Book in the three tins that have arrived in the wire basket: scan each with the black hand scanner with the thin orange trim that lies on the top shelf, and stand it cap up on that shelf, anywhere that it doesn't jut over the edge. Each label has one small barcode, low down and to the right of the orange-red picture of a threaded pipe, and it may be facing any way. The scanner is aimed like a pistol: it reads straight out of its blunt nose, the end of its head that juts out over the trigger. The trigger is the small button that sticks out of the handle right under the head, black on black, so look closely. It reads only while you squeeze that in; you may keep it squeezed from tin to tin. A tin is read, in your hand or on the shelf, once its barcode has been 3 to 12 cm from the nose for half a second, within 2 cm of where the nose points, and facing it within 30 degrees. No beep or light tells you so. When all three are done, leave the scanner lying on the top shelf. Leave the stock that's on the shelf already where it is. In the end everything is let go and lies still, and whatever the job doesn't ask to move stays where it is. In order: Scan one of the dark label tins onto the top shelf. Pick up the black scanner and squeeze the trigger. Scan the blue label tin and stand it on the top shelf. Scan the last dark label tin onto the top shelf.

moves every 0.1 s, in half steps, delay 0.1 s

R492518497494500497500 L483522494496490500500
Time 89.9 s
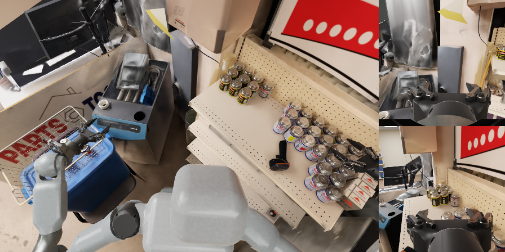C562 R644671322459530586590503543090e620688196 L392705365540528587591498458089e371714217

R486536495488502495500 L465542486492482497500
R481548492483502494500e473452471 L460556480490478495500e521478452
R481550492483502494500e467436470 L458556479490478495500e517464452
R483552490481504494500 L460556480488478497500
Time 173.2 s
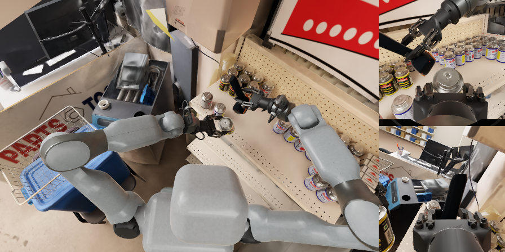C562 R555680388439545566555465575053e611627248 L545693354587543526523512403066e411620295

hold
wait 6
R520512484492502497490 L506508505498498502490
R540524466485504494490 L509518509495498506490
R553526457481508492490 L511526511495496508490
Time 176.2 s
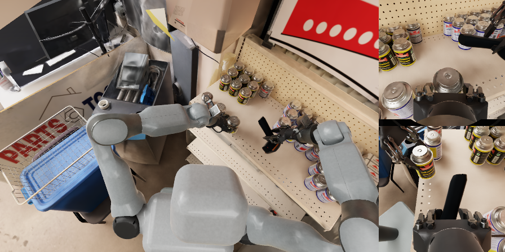C562 R596713348468587537573498568053e599619235 L558715369569567528537501407066e432629317

R537548452480510496490 L515518514497498508490e517526528
R523530468486506499490 L511510509
R526530467486506499490 L509510507498498504490
R534536459482508496490 L505514507
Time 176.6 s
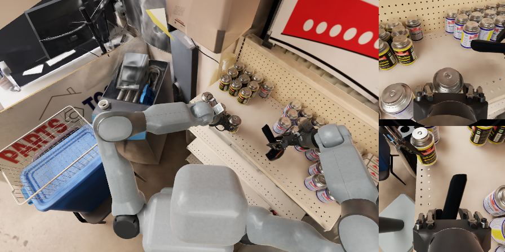C562 R601719341471591530577504564053e598618236 L560718371566570527538500407066e435632320

R539542456481510494490 L508516505500498504490
R527528469486506497490 L504512504e503516514
R521526474488504499490 L502512502e499518514
R520526478490504499490e489490525 L502512502
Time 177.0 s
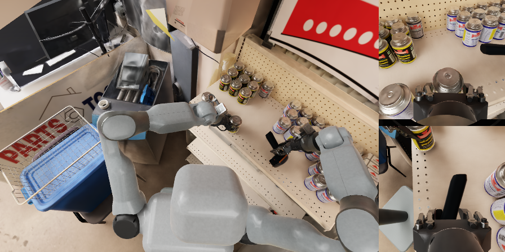C562 R607725334474594522580508560053e597617239 L561720372565571527539500408066e436634322

R518524480490502499490e487490527 L500510502500500502490
R516520482490502497490 L502508502
R514516485492502497490 L500508502
R509514489 L500510500
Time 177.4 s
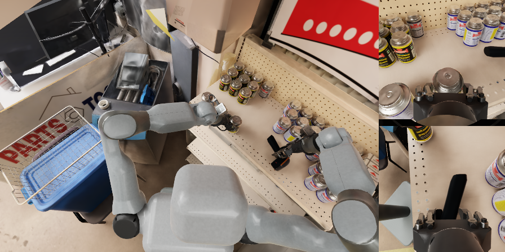C562 R609729331475595517581510558053e596616242 L561721372565571527539500408066e436636323

R507514493 L498510500
R505516494 L500510500e497512510
R503518494 L498510500e497514510
R503518494e499498514 L498508498
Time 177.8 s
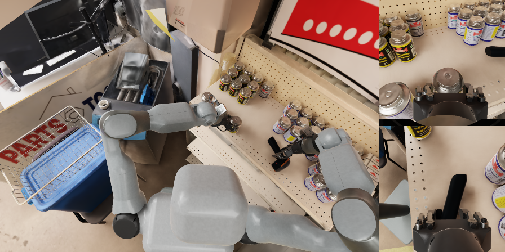C562 R610731331476596517581510558053e596616243 L561723372565571527539500408066e436637324

R503514494e497496514 L498506498
R503508494 L498504498
R503506494 L500504498
R503506494 L500504498
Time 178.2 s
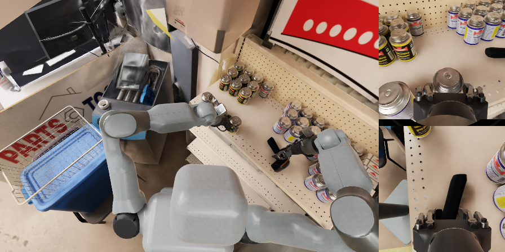C562 R610732331476596517581510558053e596616244 L561723372565571527539500408066e436637324

R503506494 L498504498
R500504496
R500502496
hold
hold
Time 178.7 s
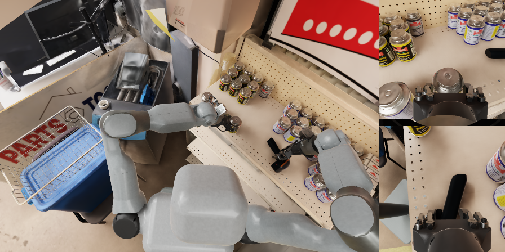C562 R610733330476596517581510558053e596616245 L561723372565571528539500408066e436637324

hold
hold
R500500500498500500537 L500502498498500502525
R500500500498500500537 L500502498498500502525
R500500502500500500532 L500500500500500502522
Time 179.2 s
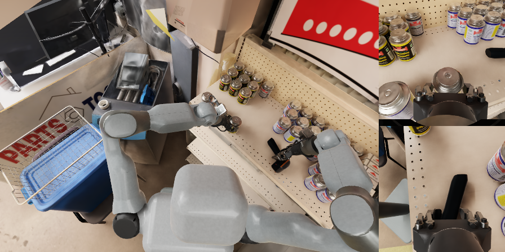C562 R610733330476596516581511558076e595616245 L561723372564572527539500408083e436637324

R500498502500500500513 L500498502500500500507
hold
hold
hold
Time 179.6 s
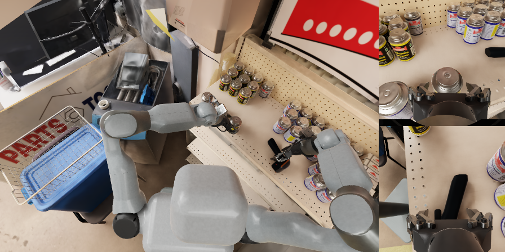C562 R610733330476596516581511558089e595615245 L561723372564572527539500408089e434636323

hold
R504482498 L483480492
R509466495 L465462484
R519440494 L448432474503500492500
R523424490 L439418465505500486500
R527416491 L441414464508500481500
